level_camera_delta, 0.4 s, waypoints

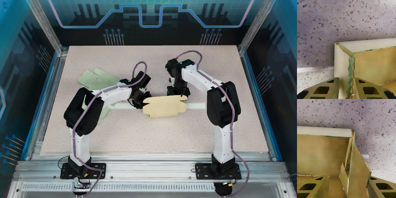R 141 884 504, -2 100 -7, 99 3 16, 38. L -2 910 492, 39 91 13, 90 -41 14, 17. Camera 946, 0 86 50, 100 0 0

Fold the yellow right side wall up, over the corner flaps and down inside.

R502533495501507497499 L500500500
